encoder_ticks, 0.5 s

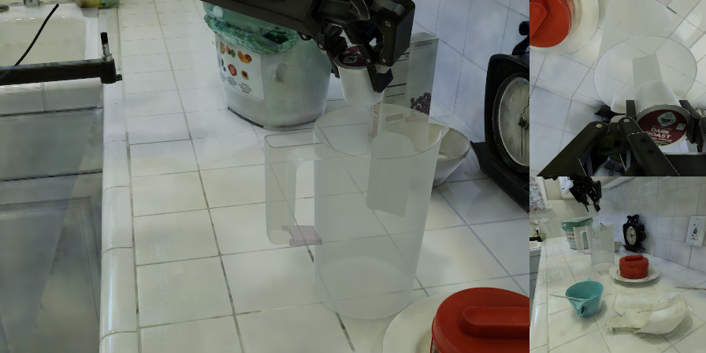R joints 12 -11 -8 -130 17 144 -38, 588 74 272, 40 23 -88, -50 86 0, 43. Camera 360 -474 491, 21 85 -49, 97 -24 0
2186,1919,1960,570,2244,3684,1616,43

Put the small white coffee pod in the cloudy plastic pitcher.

2196,1926,1949,576,2248,3683,1613,3
